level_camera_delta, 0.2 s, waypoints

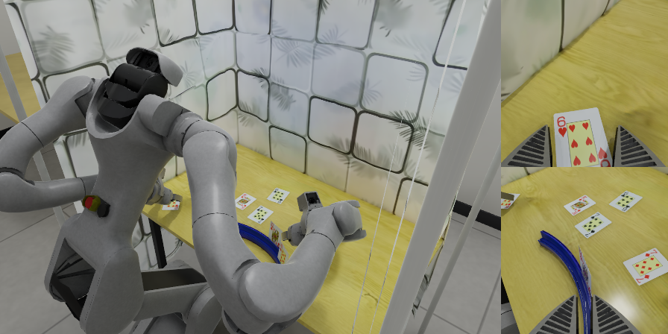R 110 804 809, -29 75 60, 95 13 30, 14. L -305 916 1127, 13 71 69, 98 -1 -18, 70. Camera 945, 0 56 83, 100 0 0

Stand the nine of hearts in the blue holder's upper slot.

R500500500500500500501 L498490495502494500502
